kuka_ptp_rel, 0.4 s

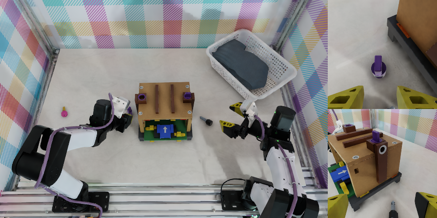R joints -18 55 23 0 -68 -30, 260 -227 190, 59 78 -21, 80 -60 1, 68. L joints -19 89 29 19 8 7, 345 166 50, 66 -37 -65, -48 -88 1, 34. Camera -159 -6 967, 50 1 -87, -1 -100 -1

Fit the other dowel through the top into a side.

R: PTP_REL {A1 0.00, A2 0.01, A3 0.00, A4 -0.19, A5 0.00, A6 0.00}
R: GRIP(69.2)
L: PTP_REL {A1 -0.08, A2 3.61, A3 1.37, A4 2.71, A5 0.32, A6 -0.36}
L: GRIP(33.3)
